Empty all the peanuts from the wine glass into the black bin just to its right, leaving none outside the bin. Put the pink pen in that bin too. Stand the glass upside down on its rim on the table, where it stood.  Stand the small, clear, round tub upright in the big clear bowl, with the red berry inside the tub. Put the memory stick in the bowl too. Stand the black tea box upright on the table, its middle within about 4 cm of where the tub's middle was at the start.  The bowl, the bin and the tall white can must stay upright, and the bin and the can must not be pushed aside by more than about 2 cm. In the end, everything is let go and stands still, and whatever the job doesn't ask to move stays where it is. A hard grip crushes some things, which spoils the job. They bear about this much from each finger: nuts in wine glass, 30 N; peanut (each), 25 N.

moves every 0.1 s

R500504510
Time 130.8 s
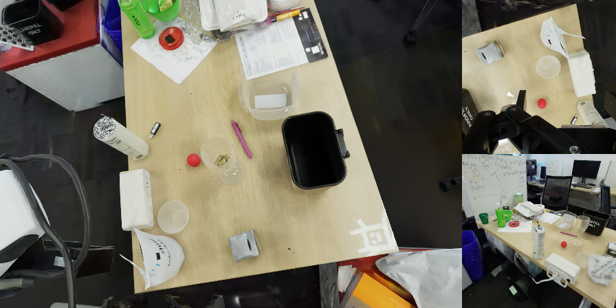C571 R427600244497600502401497512088e421522124

R499507519501499499500
R498514537501499498500
R497519552501498497500
R496524567501498495500
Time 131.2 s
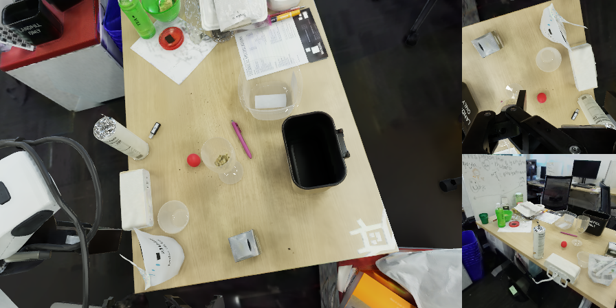C571 R427604252498600504401498511088e422520131

R496527577501497494500
R496528582501498494500
R496529584501498494500
R496528585501498494500
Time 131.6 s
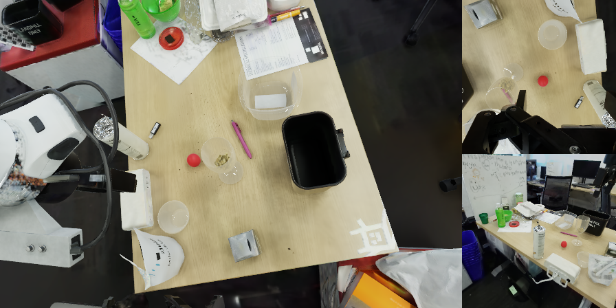C571 R427613273503600507400502508088e422517152

R496528586501499494500
R496527586501499494500
R495527586501499494500
R496525580502499495500
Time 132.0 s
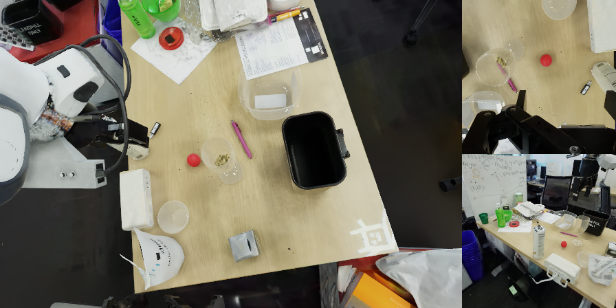C571 R427621295508599508400508505088e423519175

R496523574502499495500
R497517559502500496500
R497511547501500497500
R498504532
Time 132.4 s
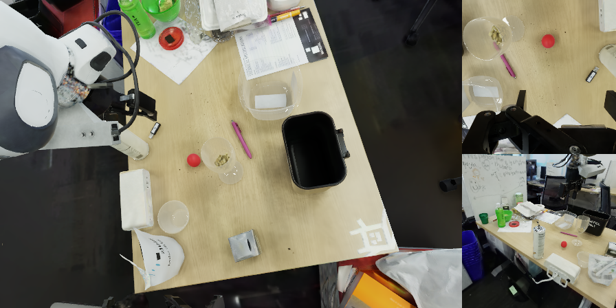C571 R427628310511599509401510504088e423525189

R499499520
R500496512
R500495507
R500495505
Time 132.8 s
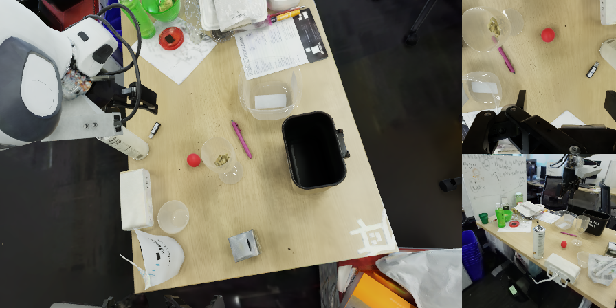C571 R427628313511599510401511504088e423526192

R500496504
R500497503
R499499502
hold
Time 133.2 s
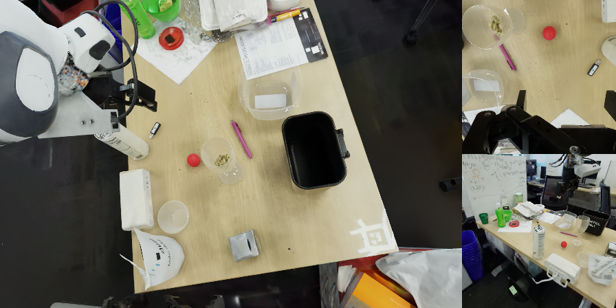C571 R427627314512599510401512505088e423526193

hold
hold
hold
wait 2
R498506502499503502500
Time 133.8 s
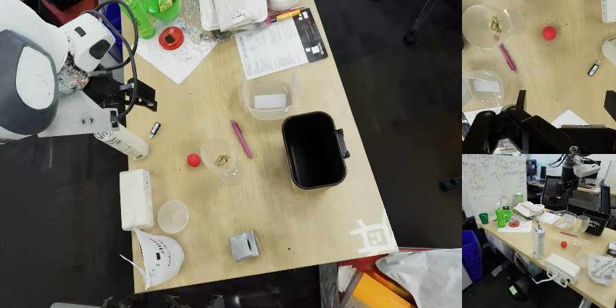C571 R427628314512599509401512505088e423527194

R496513505498507504500
R491527511496513508500
R487538516495517511500
R483552523492523515500
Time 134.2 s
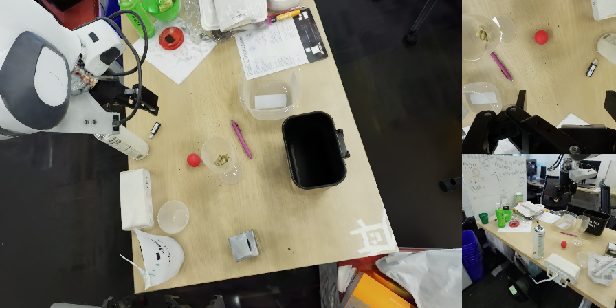C571 R424634315507600504402506517088e423531199

R481561528491527517500
R480567532489530517492
R479570535488532517492
R478570536488533517483
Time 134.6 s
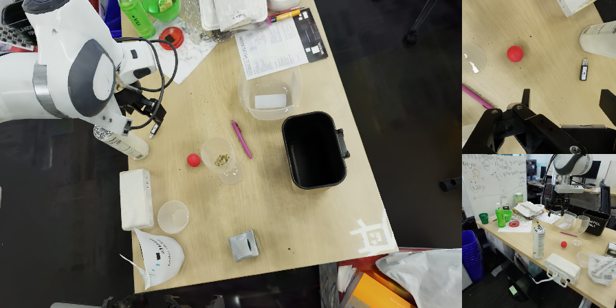C571 R418654321491599494411495545079e424543214

R476569537488533518490
R476567537488533518483
R476566537488534518492
R476564535488533518492
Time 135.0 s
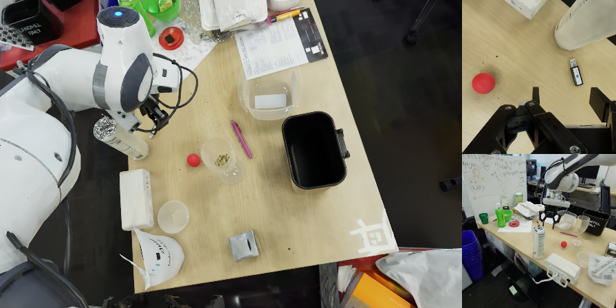C571 R412675329473595487432490573061e427563227

R476562533488533517500
R477557528491527515500
R478552523493521512500
R481539518496514509500
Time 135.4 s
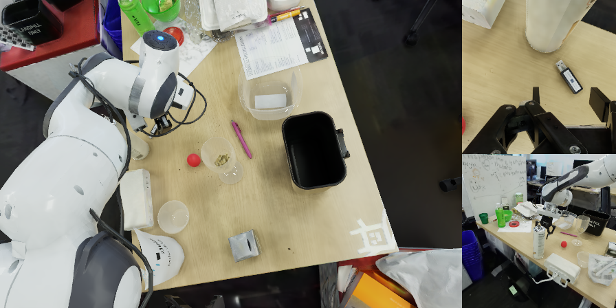C571 R405693334458590487454492588060e429582233

R483528514498509506500
R489513512500505504500
R493503510501504503500
R496498508501503503500
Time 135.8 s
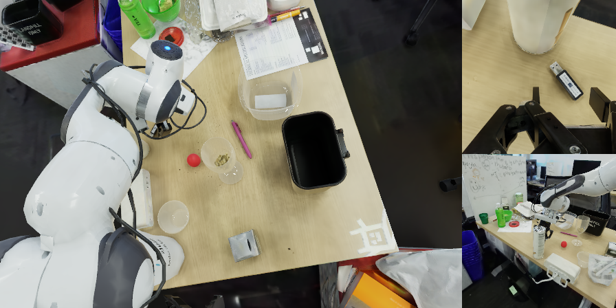C571 R403699335455589487458492590060e429590235

R497496507501502502500
R498497506501502502500
R498498505500502502500
R498499503
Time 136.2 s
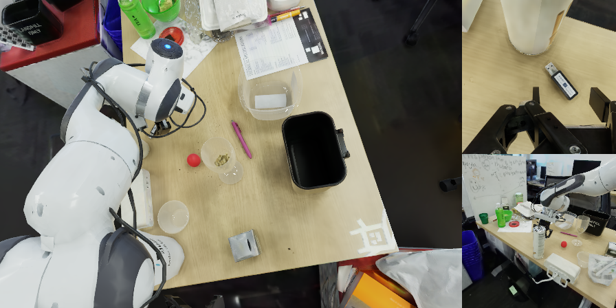C571 R402698337454588488459491591060e429590235

R499500502
hold
hold
hold
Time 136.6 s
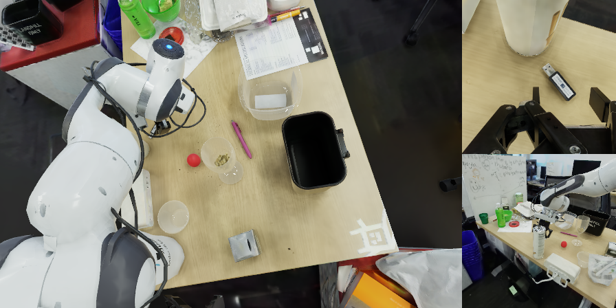C571 R402699337453588488460490591060e429591235

hold
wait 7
R497505498500498500500
R493510496500497500500
R490516496501497500500
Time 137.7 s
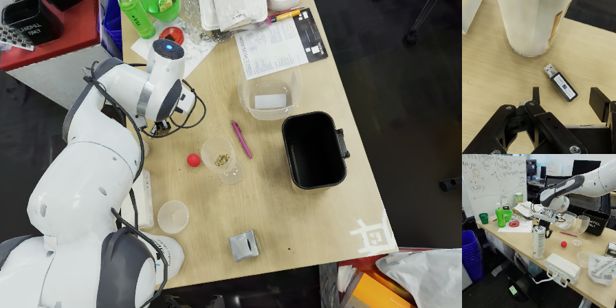C571 R401699336453587487459491591060e429592235

R489521497501497500500
R490520499502497500500
R492518502503498500500
R496513504503498500500
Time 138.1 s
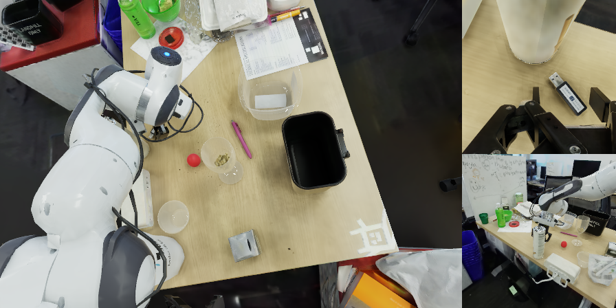C571 R398704334453587485458493590060e427594235

R498508506503499500500
R500504506504499500500
R500503506503499500500
R500503505503499500500
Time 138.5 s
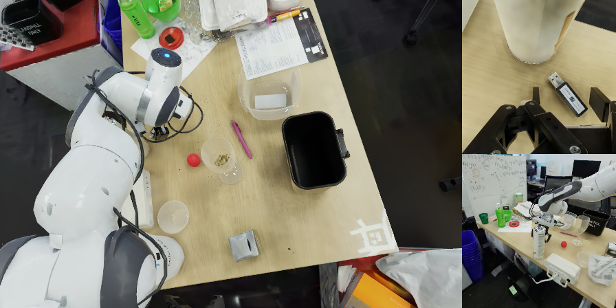C571 R398705334453587486458493590060e427595235

R500503505503499500500
R499503504503499500460
R499503503502499500460
R498503501501499500460
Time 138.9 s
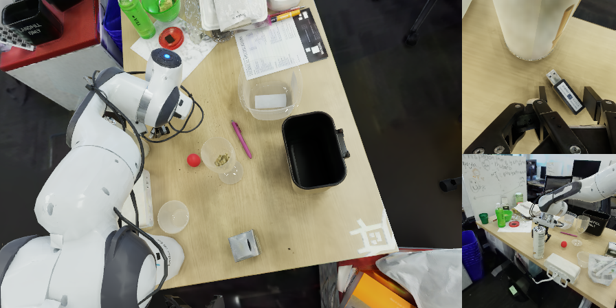C571 R398706335454588487457491590042e427596235

R498501500501499500460
R499500500500500500464
R499500500500500500474
R500500499500500500484
